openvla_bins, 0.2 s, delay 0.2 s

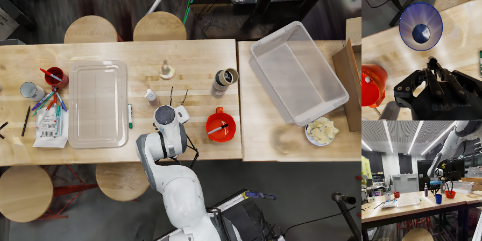R -51 41 1329, 1 18 98, -96 -26 5, 22. Camera 1401, 0 -14 -99

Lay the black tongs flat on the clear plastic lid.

127 129 138 128 129 128 0
